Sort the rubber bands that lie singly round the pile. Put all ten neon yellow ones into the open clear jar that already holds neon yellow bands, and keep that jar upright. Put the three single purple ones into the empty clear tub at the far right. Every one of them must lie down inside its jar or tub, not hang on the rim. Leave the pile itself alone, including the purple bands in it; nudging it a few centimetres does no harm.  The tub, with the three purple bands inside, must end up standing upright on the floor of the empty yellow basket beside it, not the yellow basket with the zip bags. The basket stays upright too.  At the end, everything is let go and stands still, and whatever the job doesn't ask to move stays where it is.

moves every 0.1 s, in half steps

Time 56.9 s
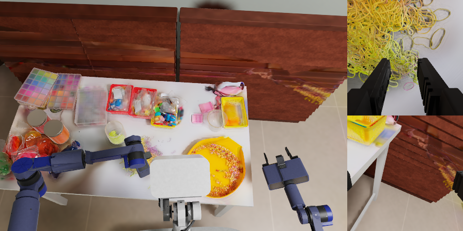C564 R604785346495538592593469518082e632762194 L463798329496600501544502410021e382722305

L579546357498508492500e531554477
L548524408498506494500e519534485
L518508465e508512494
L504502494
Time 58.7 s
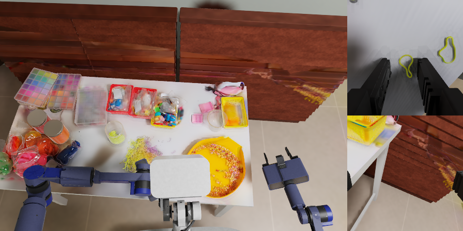C564 R604785346495538592593469518082e632762194 L472806313500600500541500409021e386730302

L500506502
L500506500
L500506500
L500506500
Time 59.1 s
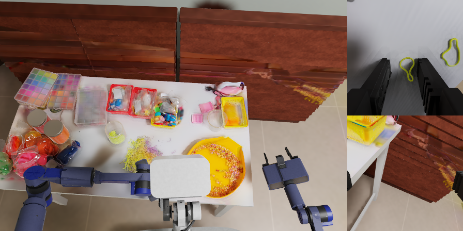C564 R604785346495538592593469518082e632762194 L472808313500600500541500409021e387731301

L500506500
L500506500
L500504500
L500500500
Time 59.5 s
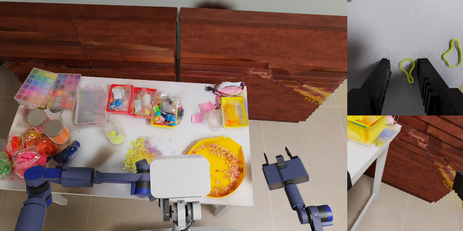C564 R604785346495538592593469518082e632762194 L472808313500600500541500409022e387731301

hold
L500500500
L498498500
L498496500
hold
L500500500500500500478
L500500500500500500478
L494454510500500500490
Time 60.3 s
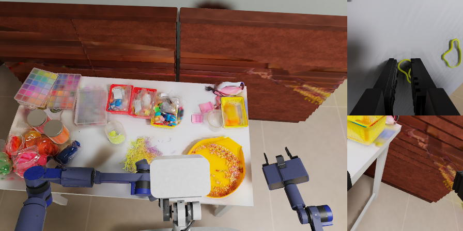C564 R604785346495538592593469518082e632762194 L472806313500600500541500409011e386730302

L485408519500500500490
L491436518502500500490
L498482506
hold
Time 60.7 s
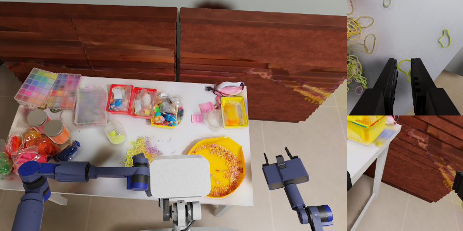C564 R604785346495538592593469518082e632762194 L471796316500600501540501409011e385725304

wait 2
L493498516e498496502
L475490557500500502490e490486506
L449478606502500506490e482474509
L425464643502498506490e475462513
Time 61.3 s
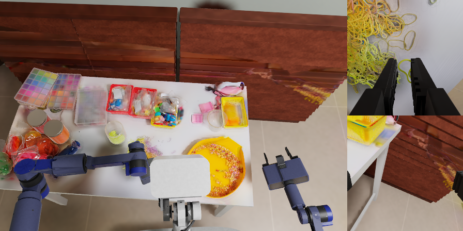C564 R604785346495538592593469518082e632762194 L465794327498600501539502408011e383723305

L407448658e469454515
L395436655e465450512
L391430641498496498490e469452511
L400432618498498494490e474456509
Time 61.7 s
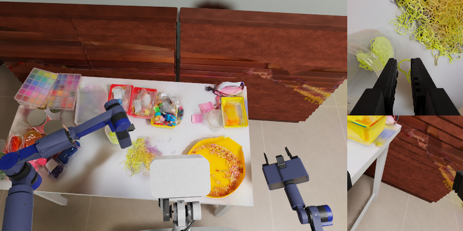C564 R604785346495538592593469518082e632762194 L441781362497600500540501408011e376713308

L422442584500498494490e478466505
L452464548e488480503
L481486519e496492502
L498496504
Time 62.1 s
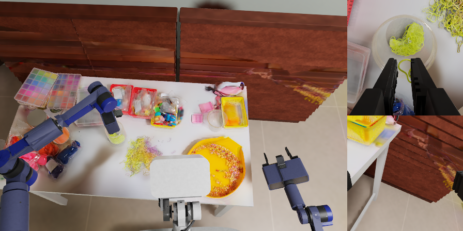C564 R604785346495538592593469518082e632762194 L432775371499600500541500409011e373709308

hold
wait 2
L500546502e504520494
L502634502e515558483
L500654496e519566479
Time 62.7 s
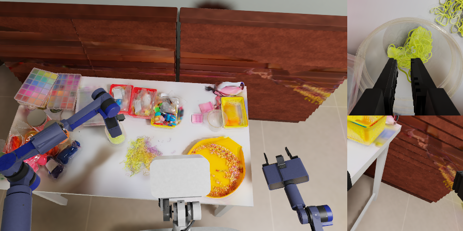C564 R604785346495538592593469518082e632762194 L432791371500600500541500409011e375714307

L498582492e509536488
L500518496
hold
hold
hold
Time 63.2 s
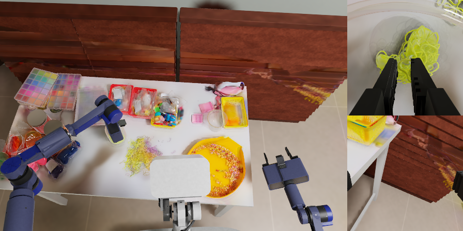C564 R604785346495538592593469518082e632762194 L432797370499600499541500409011e376718305

L500498500500500498514
L500498502500500498514
L500500500500500500509
L500498500
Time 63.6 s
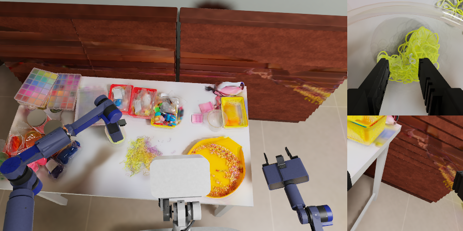C564 R604785346495538592593469518082e632762194 L432797371500600500541500409024e376718306

L500450500
L500404500
L511388488
L523392473
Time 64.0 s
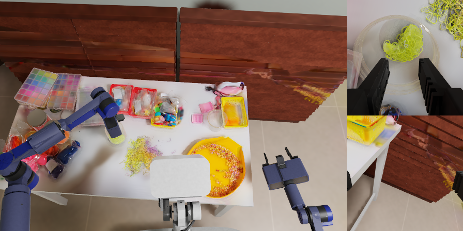C564 R604785346495538592593469518082e632762194 L433782369500600500541500409024e374712307

L538412450
L551432430
L532464457
L507492488
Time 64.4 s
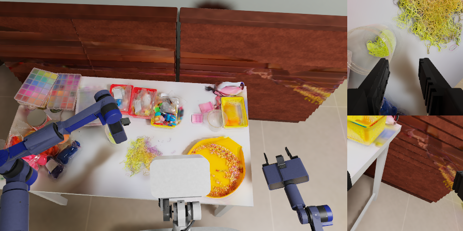C564 R604785346495538592593469518082e632762194 L442767358500600499541499409024e373709308

hold
hold
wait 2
L508514490e506510498
L534554460498500506500e522536495
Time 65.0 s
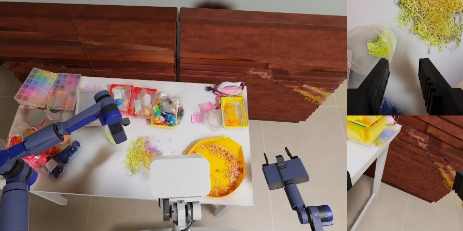C564 R604785346495538592593469518082e632762194 L443770357499600500542500409024e374711307

L564600419498500510500e543568488
L592628378500502508500e555594475
L609630349e560606461
L618614331498504498500e564606453
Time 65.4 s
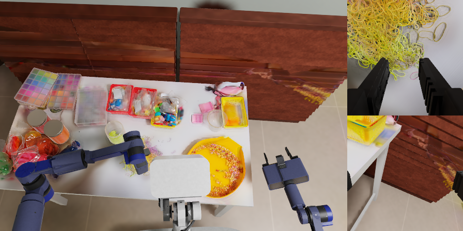C564 R604785346495538592593469518082e632762194 L462794331494600500542502409024e385728302

L614588335498504492500e560594449
L594558362498502490500e548574452
L558532411498502492500e530544467
L522512463e511518486
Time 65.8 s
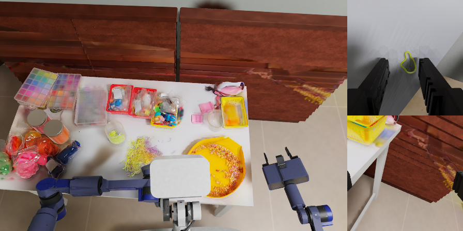C564 R604785346495538592593469518082e632762194 L479805307500600499540499408024e394742294

L504502494
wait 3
L500504498
L500506498
L498508500
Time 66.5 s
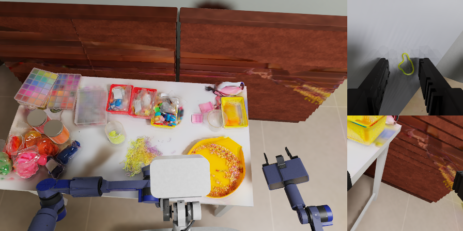C564 R604785346495538592593469518082e632762194 L479805307501600500540499408024e394742294

L500508500
L500508500
L500508500
L500508498
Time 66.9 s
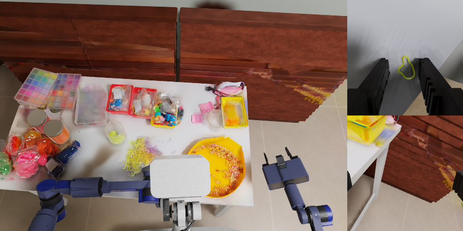C564 R604785346495538592593469518082e632762194 L479807307501600500540499408024e394743293

L500506500
L500504500
L500504500
L500506500
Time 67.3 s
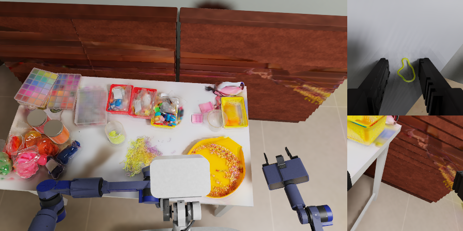C564 R604785346495538592593469518082e632762194 L479808307501600500540499408024e394743293

L500506500
L500504500
L500500500
hold
L500500500
L498498500
L498496498
hold
L500500500500500500476
L500500502500500500476
